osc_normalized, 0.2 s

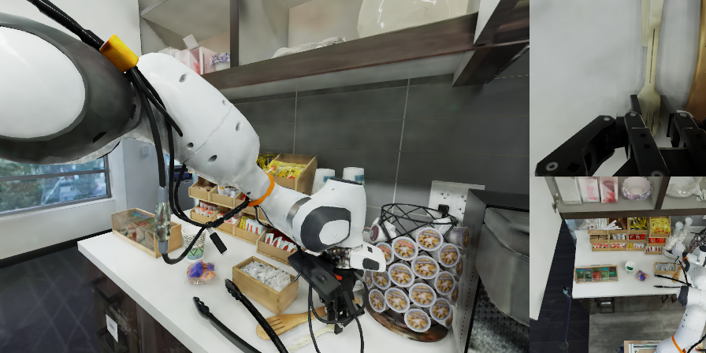R 682 -287 13, 1 -1 -100, 49 87 0, 23. Camera 222 -412 435, 79 59 -16, 60 -80 2

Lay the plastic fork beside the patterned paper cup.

[0.001, -0.002, 0.000, 0.000, 0.000, 0.000, 0.99]
